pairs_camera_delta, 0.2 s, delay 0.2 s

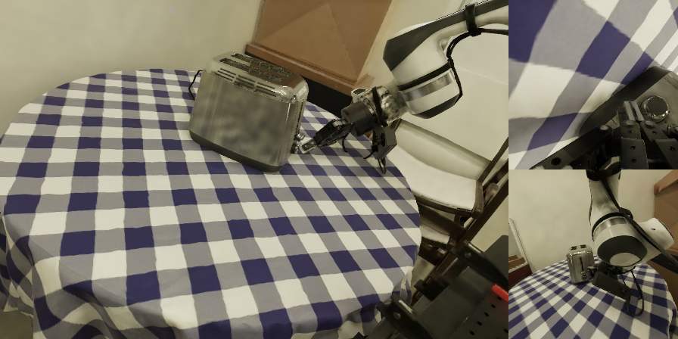R 119 -50 768, -87 49 5, -17 -19 -97, 0. Camera 397, 23 -80 -55

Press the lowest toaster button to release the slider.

position x=+0 y=+1 z=+0 rotation rx=-1.9 ry=+0.4 rz=-0.4
